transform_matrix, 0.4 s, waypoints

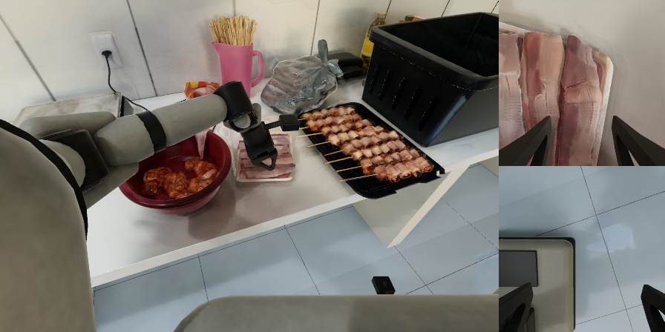R 236 -282 -252, 29 -1 -96, 0 -100 1, 89. L 546 14 74, 7 -38 -92, -98 -19 0, 51. Base. Camera 66 60 541, 70 1 -71, 0 -100 -1
right matrix: 0.957 -0.004 0.290 0.236 -0.002 -1.000 -0.009 -0.282 0.290 0.008 -0.957 -0.252; gripper: 0.089
left matrix: 0.173 -0.982 0.070 0.546 -0.906 -0.186 -0.380 0.014 0.387 0.002 -0.922 0.074; gripper: 0.051
base: 0.000 0.000 0.000

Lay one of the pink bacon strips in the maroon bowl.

right matrix: 0.958 -0.010 0.285 0.236 -0.008 -1.000 -0.009 -0.282 0.285 0.007 -0.958 -0.252
left matrix: 0.144 -0.988 0.052 0.548 -0.914 -0.153 -0.375 0.008 0.378 0.006 -0.926 0.069; gripper: 0.052
base: 0.000 0.000 0.001
